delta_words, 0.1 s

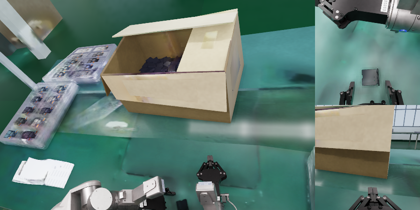R -38 662 302, 10 0 100, 100 0 -10, 0. L -188 718 184, 64 76 8, 13 0 -99, 61. Camera 759, -25 73 64, 95 32 0

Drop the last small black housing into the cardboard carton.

R right 0 tipaway 0 L right 6 down 4 tipaway 0 open 1
